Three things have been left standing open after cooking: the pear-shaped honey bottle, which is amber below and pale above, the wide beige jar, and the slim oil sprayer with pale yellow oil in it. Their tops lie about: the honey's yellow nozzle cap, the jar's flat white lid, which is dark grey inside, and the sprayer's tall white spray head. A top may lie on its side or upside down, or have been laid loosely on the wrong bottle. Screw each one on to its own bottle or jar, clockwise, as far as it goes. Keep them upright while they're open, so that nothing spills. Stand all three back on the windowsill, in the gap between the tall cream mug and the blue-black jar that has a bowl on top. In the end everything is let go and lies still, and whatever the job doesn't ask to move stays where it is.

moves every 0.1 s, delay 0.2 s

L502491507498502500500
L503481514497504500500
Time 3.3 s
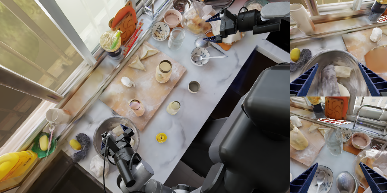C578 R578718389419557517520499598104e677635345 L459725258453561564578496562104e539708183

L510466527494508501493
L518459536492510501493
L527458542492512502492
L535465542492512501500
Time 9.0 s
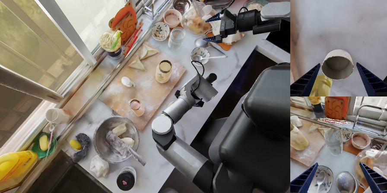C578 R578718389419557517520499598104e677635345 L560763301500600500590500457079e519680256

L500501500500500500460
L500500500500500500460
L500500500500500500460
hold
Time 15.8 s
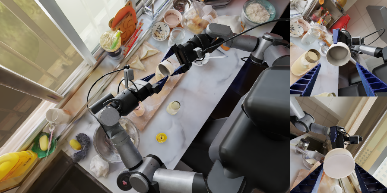C578 R522687323427483433451444567072e639690353 L516687315571517569554424463091e502683218

R495467506534498505490 L498498497500499499500
R494466508538497505490 L500498500499498499500
R494465511539494507490 L509494504493495494500
R494468513538492506490 L517491506487492489500
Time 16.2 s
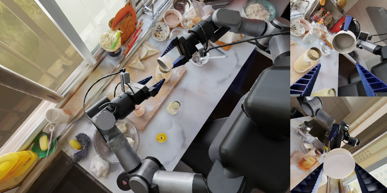C578 R520676327429512431454417533072e637675362 L514686314570517570554423465091e501683215

R496480517537490505490 L531489509481488483509
R498489519536488504490 L537487511477485479509
R499497512520493502490 L528492505486492488500
R500507510520490502490 L527498503486491487500e502501489
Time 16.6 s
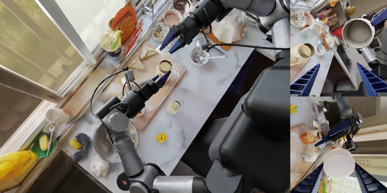C578 R518668332435540435460410484072e631660369 L522682318562520576538408493097e502684209

R502513507515492500490 L520500504488491487500e502503491
R501512509519490501490 L528499503487490486500
R502512507515492500490 L520500503487490487500
R503517503517488500490 L525511499485488482500
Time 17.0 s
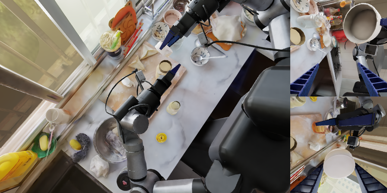C578 R519671337442556441466418454072e624655369 L532681321555524580517403518099e502683204

R506532505527480500490 L519521501481482476500
R503520502517488499490e491488500 L518518497487488482500
R503520501516486498490e489486500 L508527496487486479500e508509487
R506532503526477498490 L497543497481478471500e514518484
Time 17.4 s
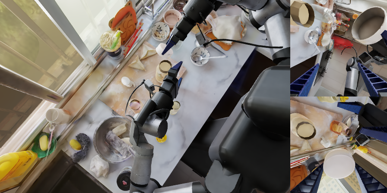C578 R520680339454573450479436426072e617652369 L541687322544529585480411541099e502682198

R507537501526473496490 L491550497481476467500
R507536500525472494490 L485549499483474465500
R506536500523471492490e469488492 L480550502486473465500
R507536499521469491490e468486490 L475548506488473466500
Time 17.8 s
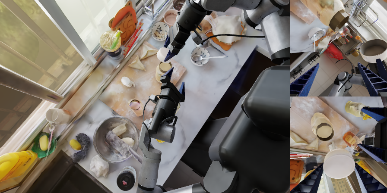C578 R523695340473591468510470405072e608648368 L536706321528535589428446544099e509690193

R507533502519472491490 L476543507490477470500
R506529501516475491490 L478538507492480475500e540532509
R504520500511483493490 L483527506494485483500e531523509
R503513501508489495490 L488518504496490489500
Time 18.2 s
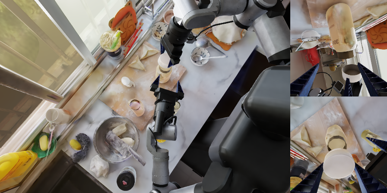C578 R525707340493599486544490411072e598646364 L528722324515538591403486521099e522703193

R501506502504494498490 L493508502499496496500
R500502501e498493499 L497504499
Re500494500 L498502499
L499502499
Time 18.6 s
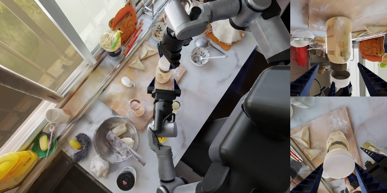C578 R526712340500600494556495417072e592643362 L525727325509540591401500510099e530708195

hold
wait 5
L500503507
L500506513
L501508524
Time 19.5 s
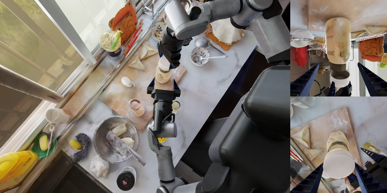C578 R526712340500600494556495417072e593642362 L524729326509541591400500510099e530709197

L501512532
L503512532
L502512528
L502508519
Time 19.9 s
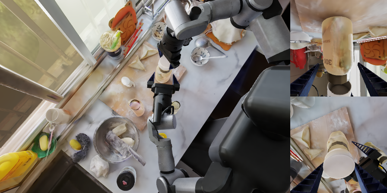C578 R526712340500600494556495417072e593642362 L525733337509541591401500510099e530710205

L501504512e503502512
L501501506500500500460
L500499502500500499460
L499498501500500500460
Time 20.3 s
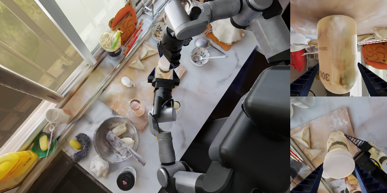C578 R526712340500600494556495417072e593642362 L525736342509541591401500510093e531711212

L499498501500500500460
L499498501500499500460
hold
hold
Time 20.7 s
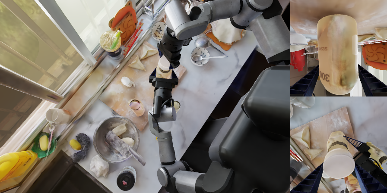C578 R526712340500600494556495417072e593642362 L525736343509541591400500510086e531711212

hold
hold
R502502501500500502490
R503503501500500504490
R505507500499500505490
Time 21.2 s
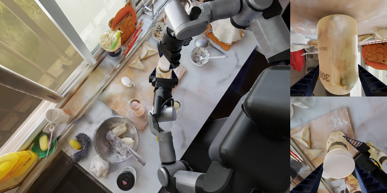C578 R526712340499600495556496417072e594642362 L525736343509541591400500510086e532711212

R505509500499500507490e521491508
R504509500500500505505e515488505
R504507499
R499506497499500499500
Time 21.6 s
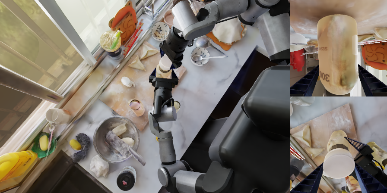C578 R528715341491599494556501417072e599641365 L525736343509541591400500509086e532711212

R496505499
R498507499499500496500e488495494
R499509499499500493500e483493492
R498509501500501495500
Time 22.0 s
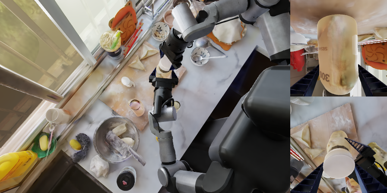C578 R527717341492599493556499417072e599640364 L525736343509541591400500509086e532711212

R500510501500501497500
R500509500500500498490
R500509500
R501505500e499495499
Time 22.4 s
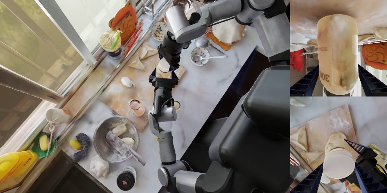C578 R526721340498600493556495417072e594639362 L525736343509541591400500509086e532711212

R501503500e500494499
hold
hold
hold
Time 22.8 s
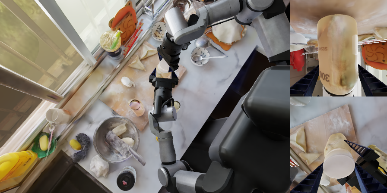C578 R526723340499600493556495417072e593639361 L525736343509541591400500509086e532711212

R500502500
R499504500
R500504500
R500502500
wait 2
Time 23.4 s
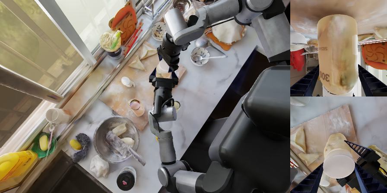C578 R526723340499600493556495417072e593639361 L525736343509541591400500509086e532711212

R500501500500524499490
R500501500500547497490
R500500499500551496490
R501499499499551496490
R501499499499551497490
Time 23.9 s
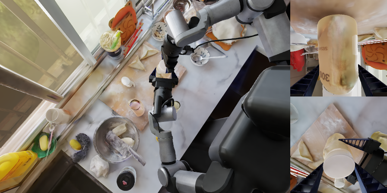C578 R526724340499600493512493401072e593638361 L525736343509541591400500509086e532711212

R500499499500551497490
R500499498500551496490
R500500498499551496490
R500500498499539497490
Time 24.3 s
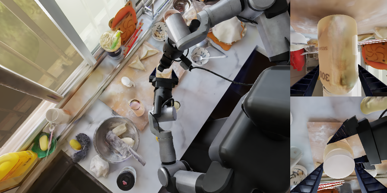C578 R526724340498600493437494423072e592635360 L525736343509541591400500509086e532711212

R499499498499528498490
R499499498499522498490
R499499497499518498490
R499497497499513499490
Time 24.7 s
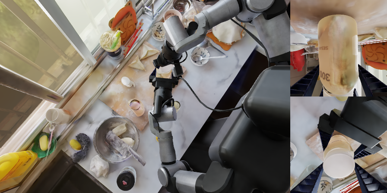C578 R526724340499600494406497467072e590633358 L525736343509541591400500510086e532711212

R499494497499510500490
R499495498499505500490
R499497498 L500502499
R499498498 L500503499
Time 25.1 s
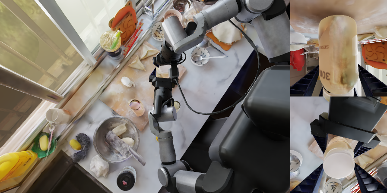C578 R527723340499600493401498484070e589633358 L525735343509540591400500509086e532711212

R499498498 L500503499
R499498498 L500503499
R499498498 L500503499
R499498498 L500502499
R499498498 L500502499
R499498498 L500502499
R499498499 L500502499
L500503499
L500503499
L500503499
L500503499
R499500500500500500520 L500503499
R499500500500500500520 L500504498
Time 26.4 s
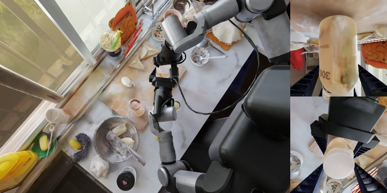C578 R527723339499600493401498485070e589632358 L525735343509540591400500509086e532711212

R501502502501500500512
R502504502
R502503501
R501502501
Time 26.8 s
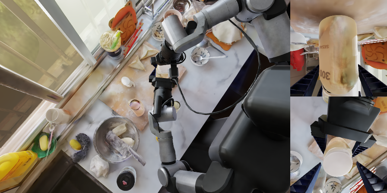C578 R526722339499600493401497485088e589632357 L525735343508541591400500509086e532711212

hold
R500492500
R500483500
R503465503 L501495500
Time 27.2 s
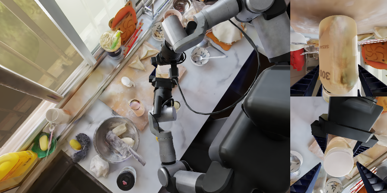C578 R526722339499600493401498485088e589632358 L525735343509541591400500509086e532711212

R506453507 L501491500
R516452517 L496480503
R525457527e534475507 L492468507502498500490e494497506
R534475534e539483510 L478461515503494501490
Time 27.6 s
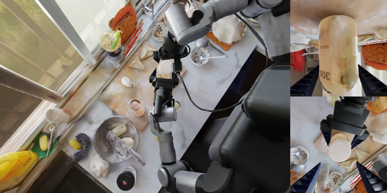C578 R530705343499600493401498485088e596625359 L525735342509543590400501510086e531711213

R538490538 L467463519503491501490
R531503528 L453467520503487500490
R521509518 L444474518502485499490
R510507508 L439478512502485500490
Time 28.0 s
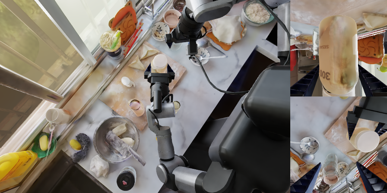C578 R543699357499600493401498485088e609620362 L512724347497543590400500497086e530710219

R503502502 L439480508502485500490
L438484502501485500490e485488513
Re500493497 L438485499502485500490e484487511
Re500493497 L436486495502485501490
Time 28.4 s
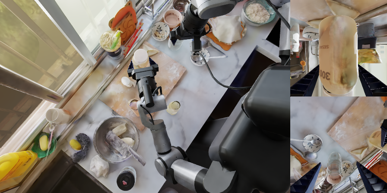C578 R546701359499600493401498485088e612621363 L487719349478544587403501475086e527707226

L438488493502485500490
L439489490502485500490
L440491488502485500490
L441493484502485500490
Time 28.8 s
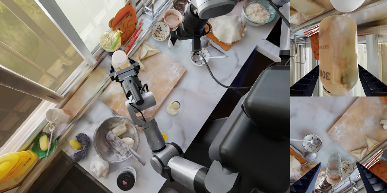C578 R546700359499600493401498485088e612620363 L464718345461544581410500456086e522703230

L443495481502485500490e488487507
L445497476502485500490e489489504
L446499473502486501490
L453503470502486500490
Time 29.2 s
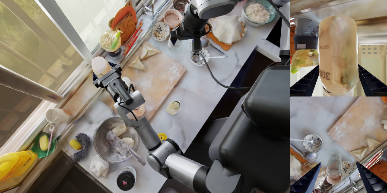C578 R546700359499600493401498485088e612620363 L437720334442545568424501435086e519699233

L458506466501486500490
L472509475502490500490
L484510485502494501490
L494512496502497501490
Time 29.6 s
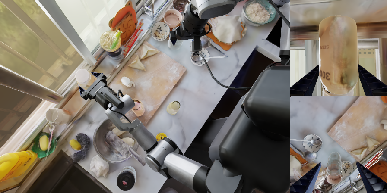C578 R546700359499600493401498485088e612620363 L420725320430545556438501422086e517697234

L498513501
L500508504e497498499
L499503503e495497498
L500499504
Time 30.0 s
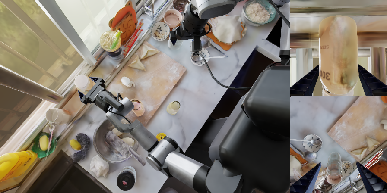C578 R546700359499600493401498485088e612620363 L418732318429545554440502420086e518698234

L501500504
L501500503
L501499503
L501499503501501499514
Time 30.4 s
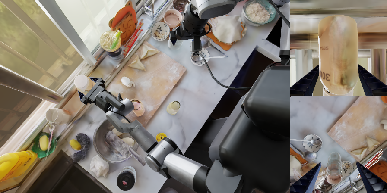C578 R546700359499600493401498485088e612620363 L418732318428544554440501420086e517697233

L501499503501501499512
L501499502500500500510
L501497503
L500497502
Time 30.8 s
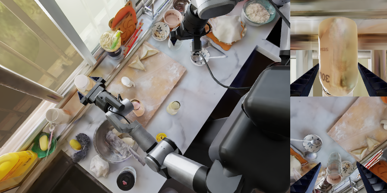C578 R546700359499600493401498485088e612620363 L418733319429544554440501420097e517697233

L499497501
hold
hold
hold
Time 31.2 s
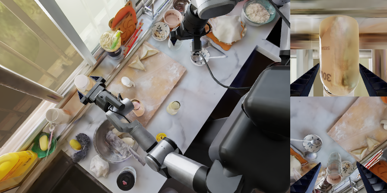C578 R546700359499600493401498485088e612620363 L418733319429544555440502420097e517697233

hold
L505497496
L509493492
L516487484
L522480480499501500500
L526470479493504503500
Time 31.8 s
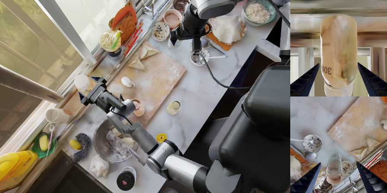C578 R546700359499600493401498485088e612620363 L421730317429544555440502420097e518699230

L526461480487507505500
L528454483479513507490
L529453484473518508490
L535457481470522509490
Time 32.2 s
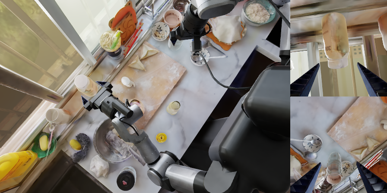C578 R546700359499600493401498485088e612620363 L433716306432552552432482429093e516700216

L542465477468524510495
L548478472468526509500
L551487470469527508500e485476483
L552498467471528507500e490479481
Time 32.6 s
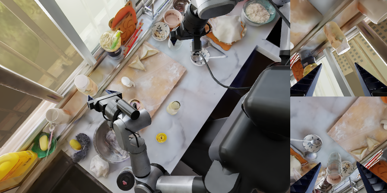C578 R546700359499600493401498485088e612620363 L447703298441566547419452467084e505689207

L552504467473530505500
L550512466473531505500
L550516467474532504500
L550522468475534502500e494473479
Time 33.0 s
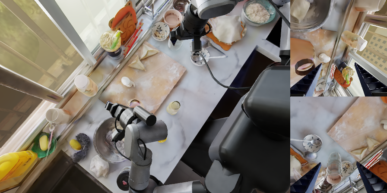C578 R546700359499600493401498485088e612620363 L470703284454580538423443528084e500678199

L548526468477535501500e495473480
L545531469479535501500
L545534470480536499500
L544539470481537497500e500490491
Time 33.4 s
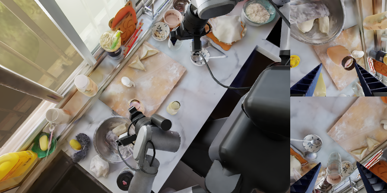C578 R546700359499600493401498485088e612620363 L491713271468591527454460579084e498669191

L542541471482537496500e499491494
L540544472484538494500
L538546475486538493500
L532544477488533493500
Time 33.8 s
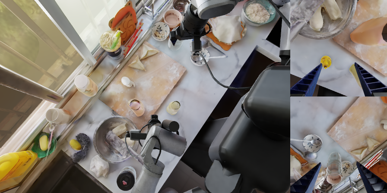C578 R546700359499600493401498485088e612620363 L509729259484598514506486599084e499668188

L529540481490529492500
L520529486493520494500e500505506
L513520491495513496500e498501506
L504509496497506499500
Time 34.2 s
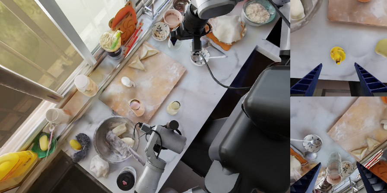C578 R546700359499600493401498485088e612620363 L522746251498600503551498586084e500673189

L502503499
hold
hold
hold
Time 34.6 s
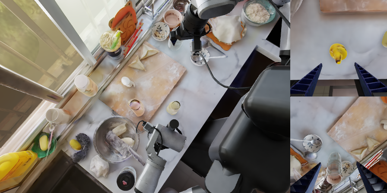C578 R546700359499600493401498485088e612620363 L524749249500600500558500581084e500673190

L500505500
L499510501
L500519501
L501525501
L502525500
L501523500
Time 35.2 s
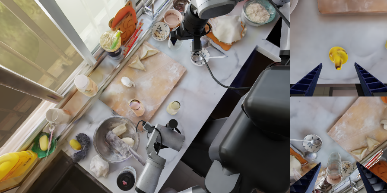C578 R546700359499600493401498485088e612620363 L523756250499600500558500581084e501676190

L501516499
L501509499
L501504500500500500460
L501502500501500500460
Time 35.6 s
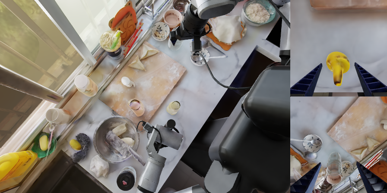C578 R546700359499600493401498485088e612620363 L524763249500600500558501581084e503679191

L501501500500500499460
L501500500500500499460
L499500501500500500460
L499500501500500500460
